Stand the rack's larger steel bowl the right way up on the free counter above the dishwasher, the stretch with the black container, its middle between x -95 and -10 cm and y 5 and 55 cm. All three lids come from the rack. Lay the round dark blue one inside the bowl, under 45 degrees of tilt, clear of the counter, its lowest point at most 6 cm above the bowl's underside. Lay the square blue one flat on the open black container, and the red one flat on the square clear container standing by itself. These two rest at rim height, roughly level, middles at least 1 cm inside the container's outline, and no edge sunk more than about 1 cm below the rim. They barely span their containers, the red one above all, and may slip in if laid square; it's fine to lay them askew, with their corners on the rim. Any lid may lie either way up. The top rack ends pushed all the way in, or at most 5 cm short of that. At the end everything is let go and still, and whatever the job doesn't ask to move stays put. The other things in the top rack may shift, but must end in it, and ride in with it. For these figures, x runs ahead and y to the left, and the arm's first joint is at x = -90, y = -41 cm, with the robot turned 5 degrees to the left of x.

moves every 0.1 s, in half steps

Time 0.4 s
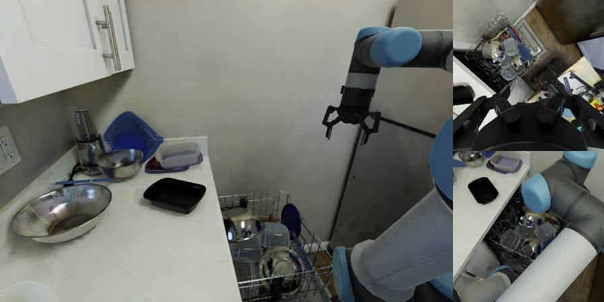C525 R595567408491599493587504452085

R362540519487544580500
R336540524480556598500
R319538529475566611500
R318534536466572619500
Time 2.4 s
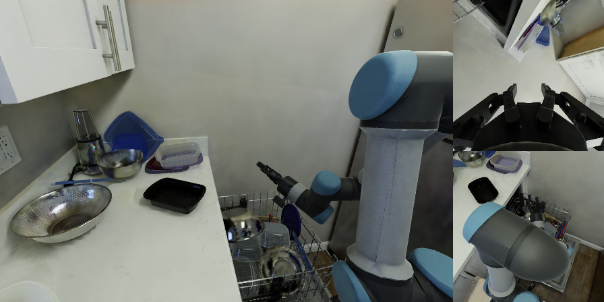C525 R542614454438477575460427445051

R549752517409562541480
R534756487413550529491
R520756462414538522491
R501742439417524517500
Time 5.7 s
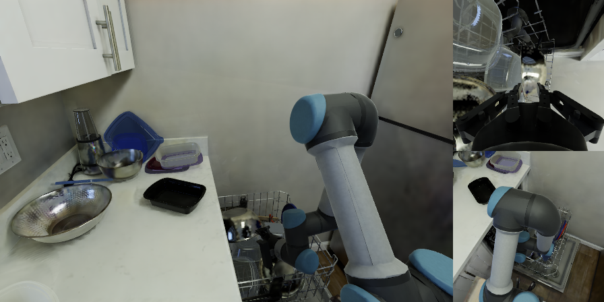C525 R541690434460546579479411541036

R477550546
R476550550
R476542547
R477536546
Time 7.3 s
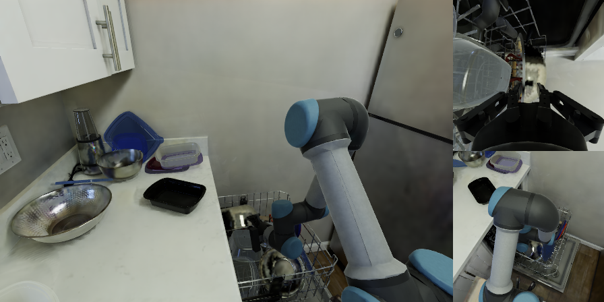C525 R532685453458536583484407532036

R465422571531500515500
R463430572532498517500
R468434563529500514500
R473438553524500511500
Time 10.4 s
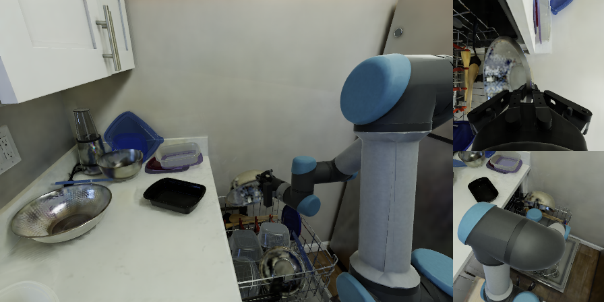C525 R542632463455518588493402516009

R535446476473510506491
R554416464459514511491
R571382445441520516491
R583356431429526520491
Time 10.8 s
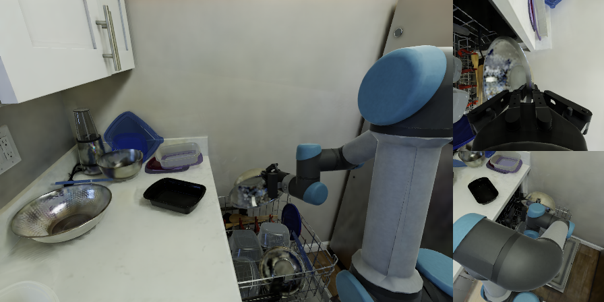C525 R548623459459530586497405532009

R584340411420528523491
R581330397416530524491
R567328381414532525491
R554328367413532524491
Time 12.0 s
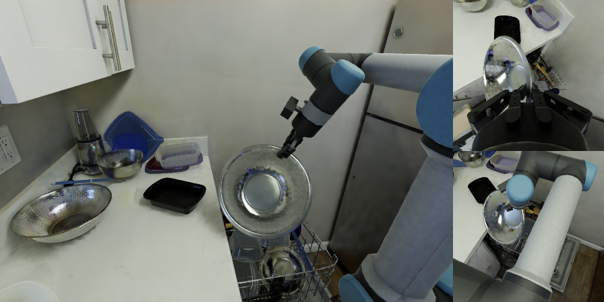C525 R547578408463588529542488590009

R347510333409532522491
R341528342409532522491
R337548351409532522491
R335562358410530524491
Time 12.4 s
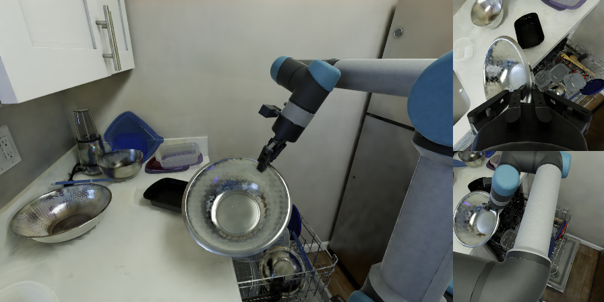C525 R528581389456590501553525581009

R336580365410530524491
R339594371410530524491
R354602384414528520491
R368608396419526518491
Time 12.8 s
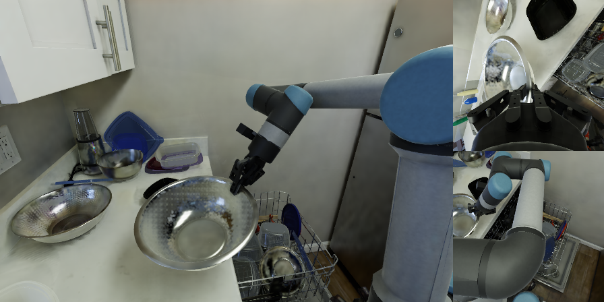C525 R509591374445580476558557559009

R398594417434522515491
R423578438449516512491
R451554459466510507491
R471534475479506503491
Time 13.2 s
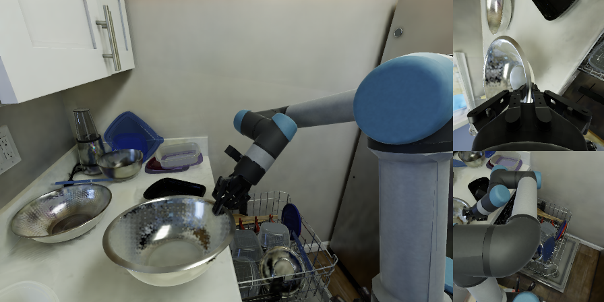C525 R498600366439570463558571540009

R486520485489504502491
R492512491494502500491
R497506494
R499504496
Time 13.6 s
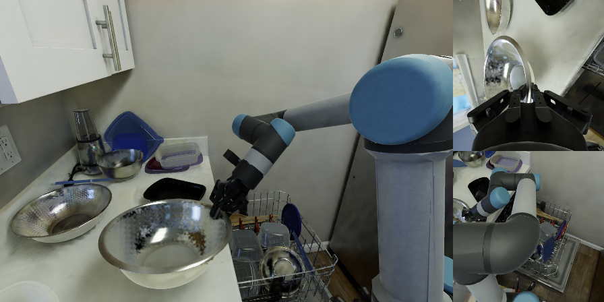C525 R497602365438568462558573537009

R499504496
hold
hold
hold
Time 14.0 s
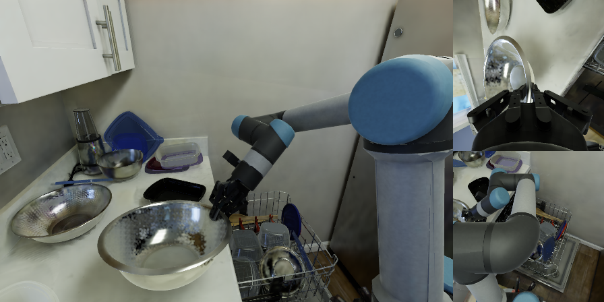C525 R497603364438568461558573536009

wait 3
R498506504503500500491
R496516504508500500491
R491536508518500499491
R487556509527500500491
R484568512531502498491
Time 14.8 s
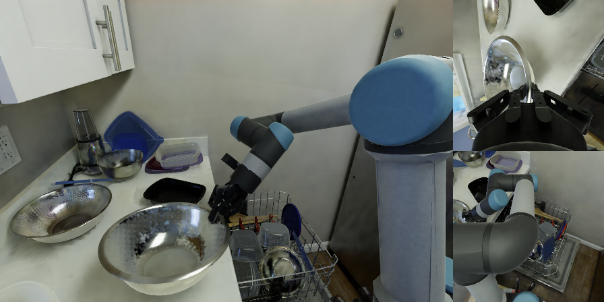C525 R496606365438571465558571541009

R484576512531502498491
R488566511524502499491
R491556508518502499491
R496540504511500500491
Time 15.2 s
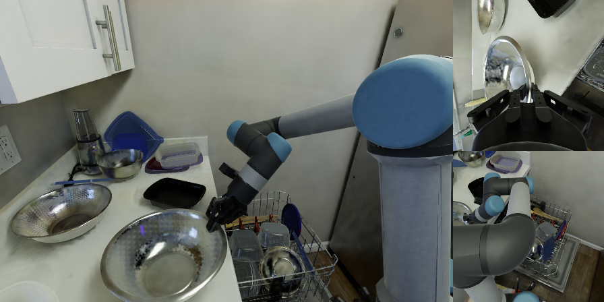C525 R494615366438574474559566548009

R497530503506500500491
R499518501
R501510501
R501506501
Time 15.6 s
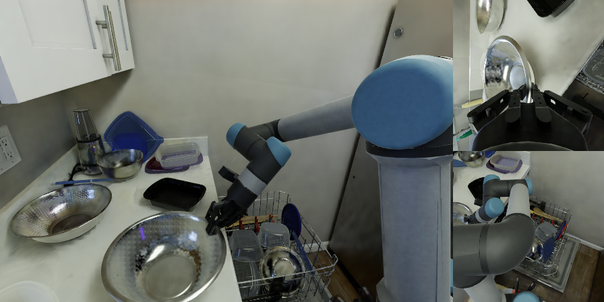C525 R494617366438574475558565549009

R501506501
R501506501
R501506501
R501504501
R501504501
R501504501
R501504501
R501504501
R501504501
R501504501
R503504503501500499537
R503504503501500499537
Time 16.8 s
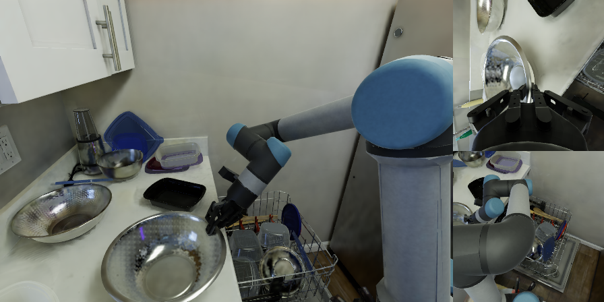C525 R494617366438574475558565549009

R506502503501500499537
R507498504501500499537
R519482509501502499526
R532468514501502499511
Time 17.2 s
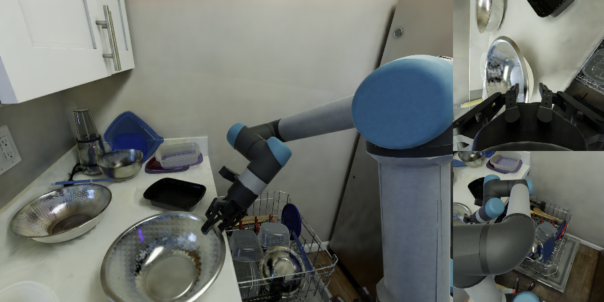C525 R495617367438574475558565549046

R552448523
R568436532
R590442553503504494483
R608454572503508492483
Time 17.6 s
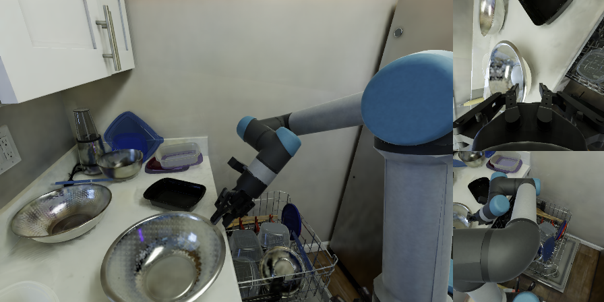C525 R502610371439575476559564549046

R627484598508514488483
R642512620509518483490
R651542636512520481500
R655562646513522479500
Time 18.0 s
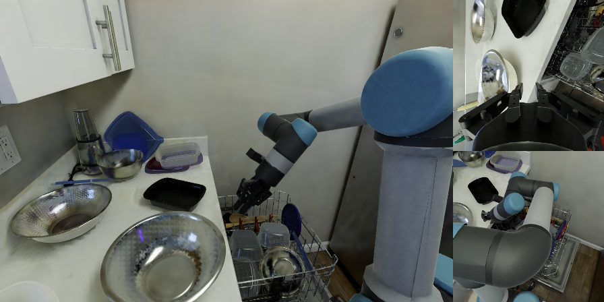C525 R518611384442579482566559547029

R657580654514522476500
R660592660514524476500
R658598661515524475500
R656602661514524476500
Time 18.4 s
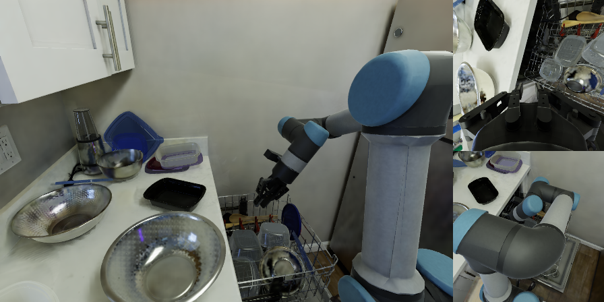C525 R536621403448585493575550543029

R653604658514524476500
R650606658514524476500
R647608658514524476500
R647608658514524476500
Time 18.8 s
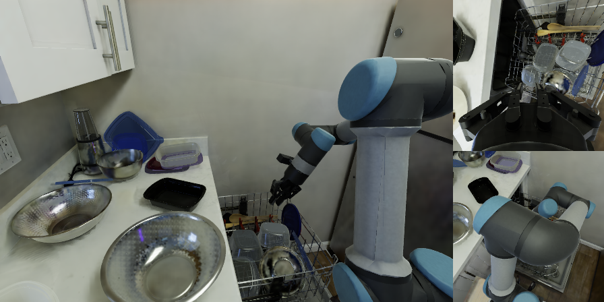C525 R554634422456590502584540538029

R646608657514524476500
R646610657514522476500
R646612657516522477500
R646612657516522477500
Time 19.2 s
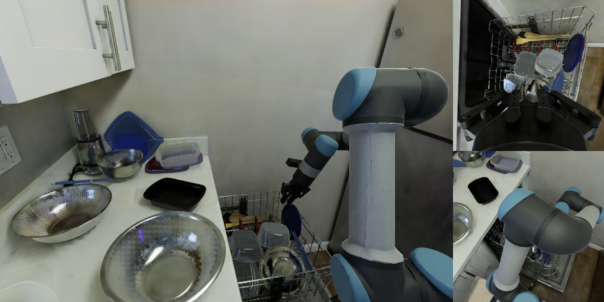C525 R570647440466593511590530531029

R649618657516524477500
R651622660515524475500
R643618648514524476500
R635612636512522478500
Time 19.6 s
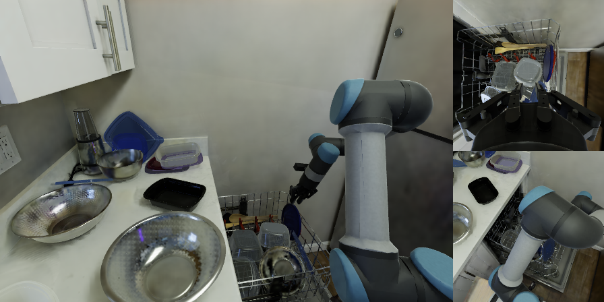C525 R587661458476595519595519524029

R611592607511518482500
R588572582509514486500
R558546553506510492500
R537528534503506494500
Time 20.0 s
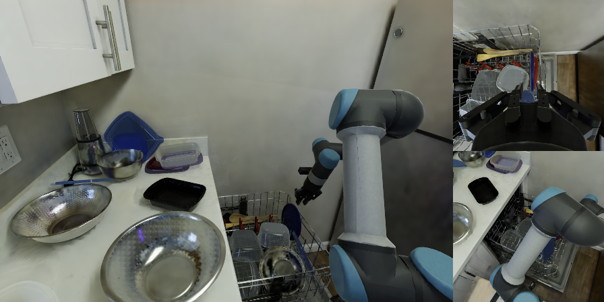C525 R598670469483596524597513519029

R522514518
R514506512
R510502507
R508502506
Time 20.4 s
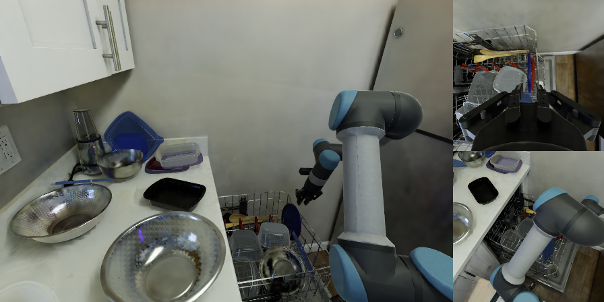C525 R600672470484596524598512518029

R507500504
R503500503
hold
hold
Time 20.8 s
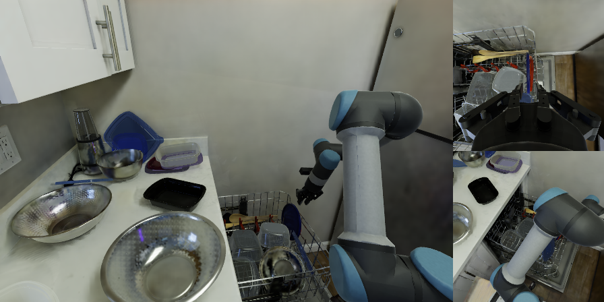C525 R600672471484596525598511517029

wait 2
R497512506497500500500
R494522511494498503500
R491550522486498505500
R486572532479496506500
R485582531480496505500
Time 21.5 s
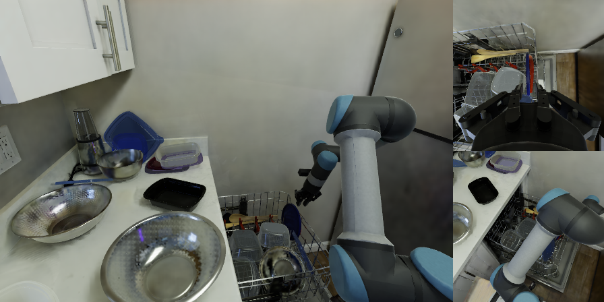C525 R600677473483596520598513517029

R484582526483498505500
R482578519489498502500
R483574514494498503500
R484560509
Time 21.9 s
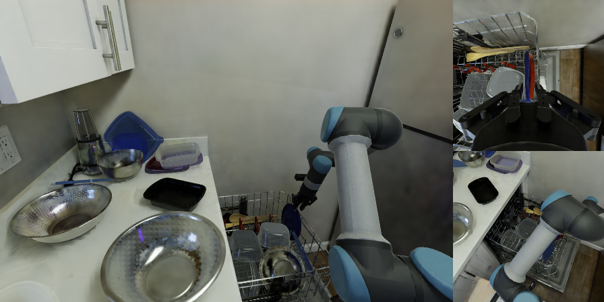C525 R598686476482597515597516518029

R487550507
R490534504
R494522503
R496512501499500501471
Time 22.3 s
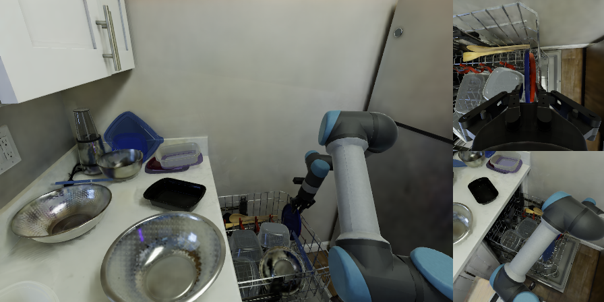C525 R597691477481597514597516518029

R497506500500500500471
R499490501500500500471
R500476500
R507438502500500500485
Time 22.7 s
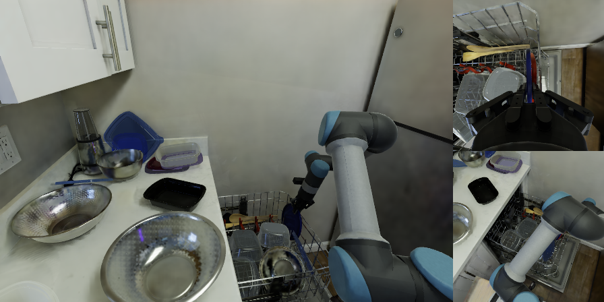C525 R597691477481597514597516518013

R513402502500500500488
R520362504500500500488
R525334504500500500488
R527308505
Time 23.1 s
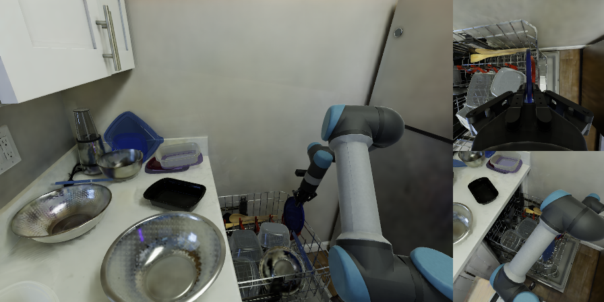C525 R599677477481597514597516518013

R525292504
R521318502
R515348502
R511396500
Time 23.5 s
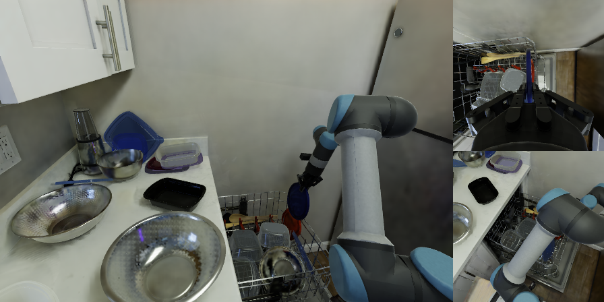C525 R601656478481597514597516518013

R506434500
R503462500
R503478500
R501486501
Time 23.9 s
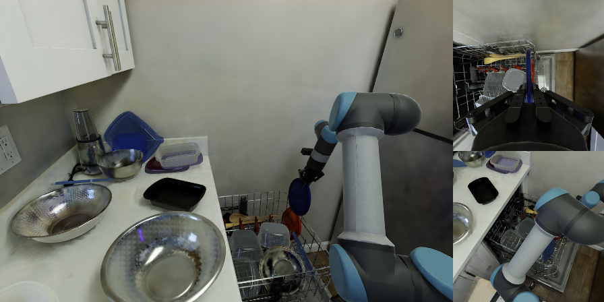C525 R602651478481597514597516518013

R501488501
R501490501
R500494500
hold
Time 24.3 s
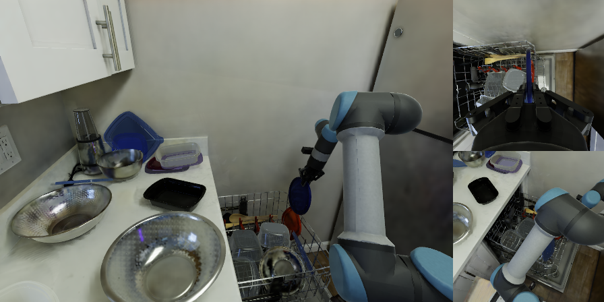C525 R602649478481597514597516518013

hold
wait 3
R496490490497500503490
R492478483497500506490
R475446458494498514490
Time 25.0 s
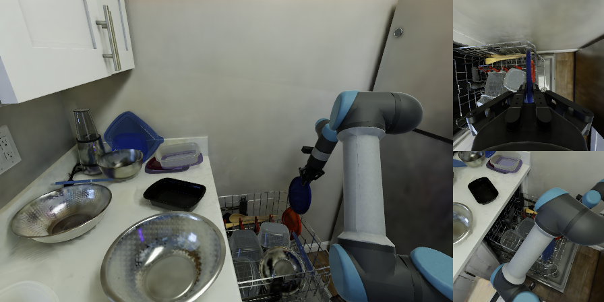C525 R602648477480597514597517518013

R461418435491496519490
R444394410489496527490
R429378391488494531490
R415370374486494535490
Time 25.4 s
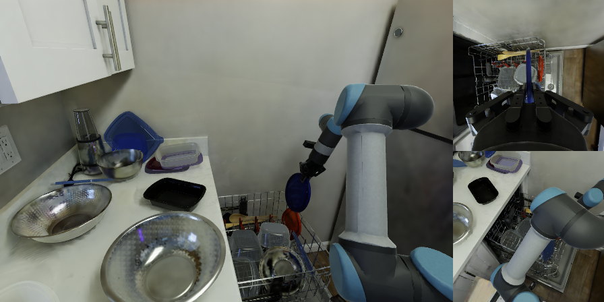C525 R596637468471595510594527519013

R403366361485494536490
R395366352483494538490
R389368346483494538490
R384370340483492540490
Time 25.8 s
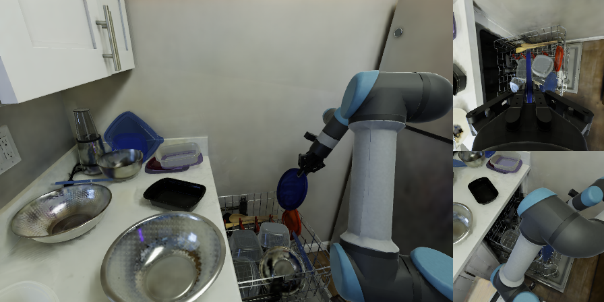C525 R584620451456590503589542519013

R381374337483492540490
R377378336483492540490
R374380336483492540490
R375386340484494539490
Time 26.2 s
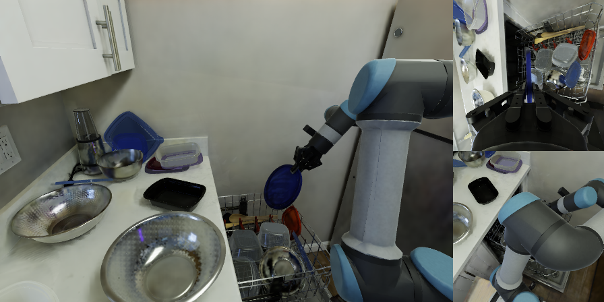C525 R569605432442581496579558518013

R377392344483494538490
R374396341483494538490
R371398341483492538490
R366402338485492536490
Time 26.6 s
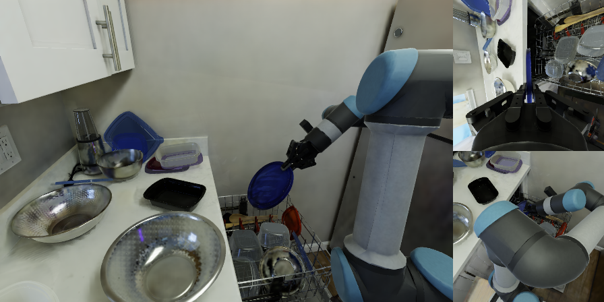C525 R554593413430571489569571516013

R363404335486494535490
R357410335486494529490
R356416334489496524490
R352424335492496515490
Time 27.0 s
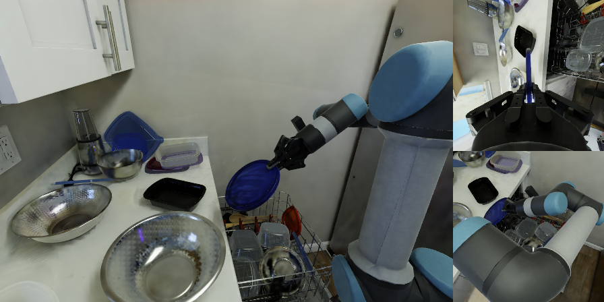C525 R537581394422561484559580514013

R349430335494498511490
R343442337497498506490
R337450340
R336466350
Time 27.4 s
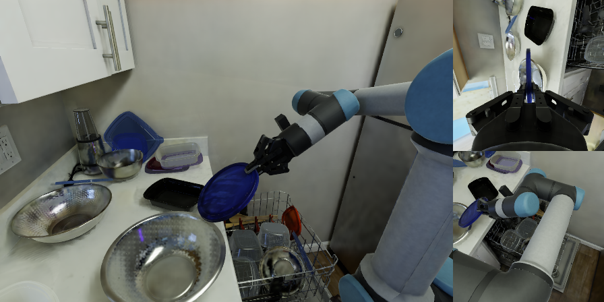C525 R518574375421558483557581513013

R332480358
R339498374
R343510387
R370516413
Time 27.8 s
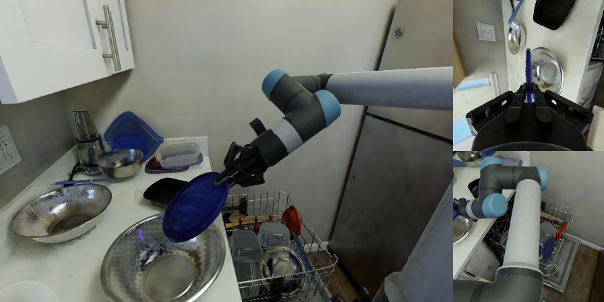C525 R500574359421558482557581513013

R396520435
R429516459
R457512477
R475508488
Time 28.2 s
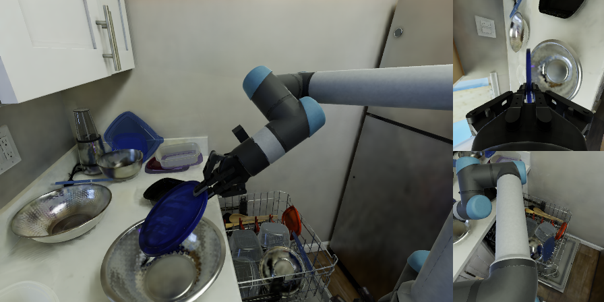C525 R490575353420558482556582513013

R487504495
R493504498
R496502501
R496502501
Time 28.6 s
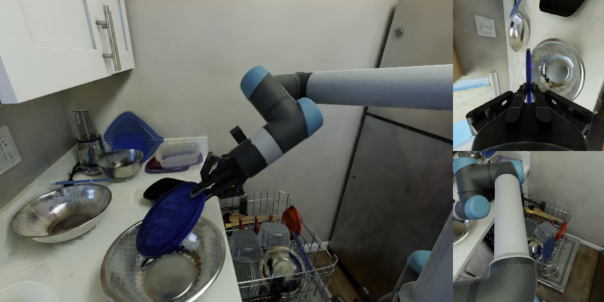C525 R489576352420558482556582513013

hold
hold
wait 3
R500516500
R497532500499500501490
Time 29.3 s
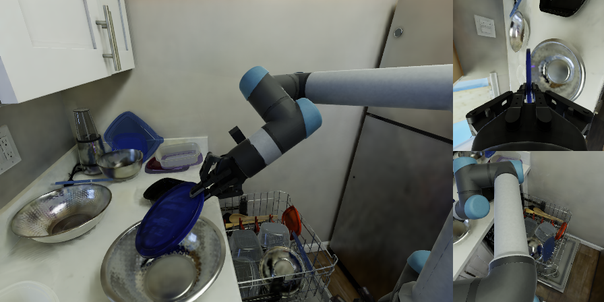C525 R488576352420558482556582513013

R493568501497502503490
R489600500496502504490
R487622498496502504490
R487634498496502504490
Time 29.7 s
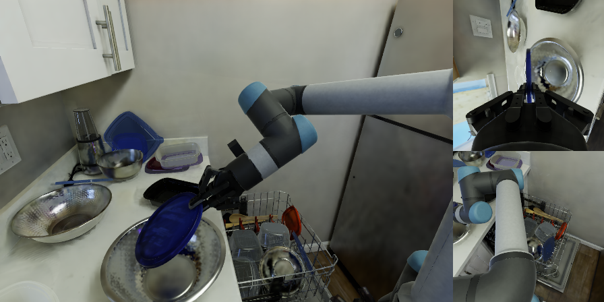C525 R487586353419556483555583512013

R490630495
R493624496
R497602494
R500584494
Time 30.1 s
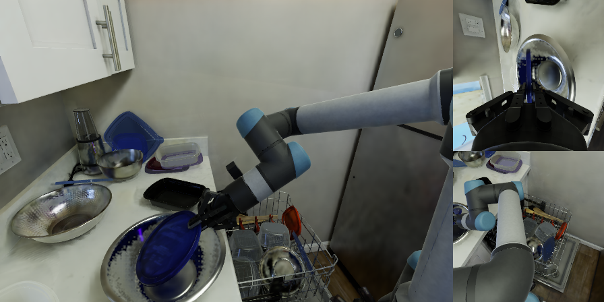C525 R486600353418555483554583511013

R502560496
R502542496
R503528497
R503516497
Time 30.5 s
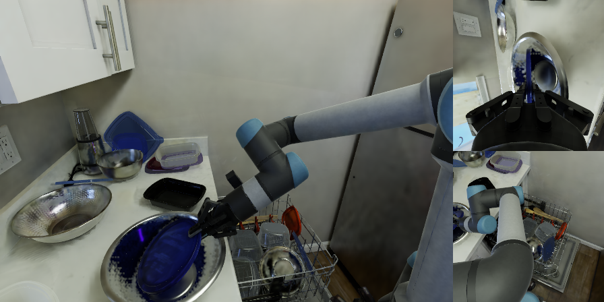C525 R485606353418555483554584511013

R504510496
R504508496
R503506497
R503506497
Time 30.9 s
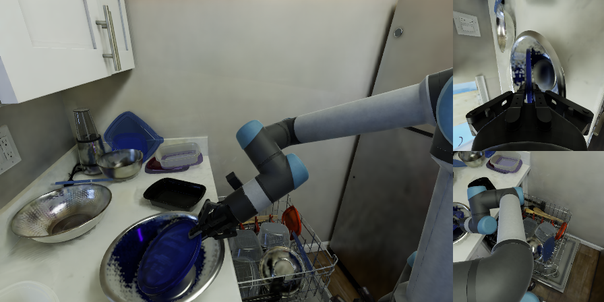C525 R486607353418555482554584511013

R501504499
hold
hold
hold
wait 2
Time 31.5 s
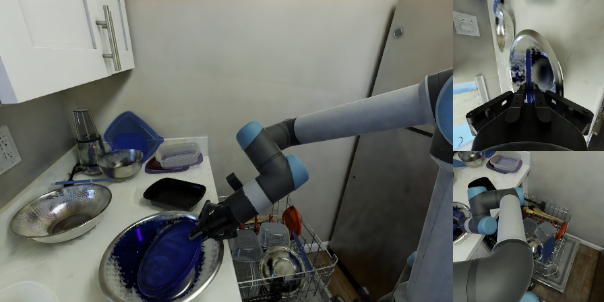C525 R486607352419555482554583510013

R499496501499500501518
R497496500500500500518
R497496500500500494518
R494496500502500487518
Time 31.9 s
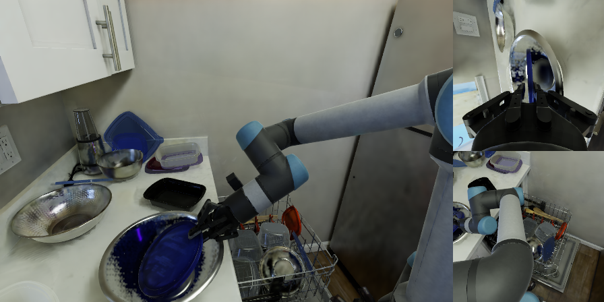C525 R486607353419556482555583510025

R496502498505500473510
R496508498508498462500
R501512499512498451500
R507512502512498445500
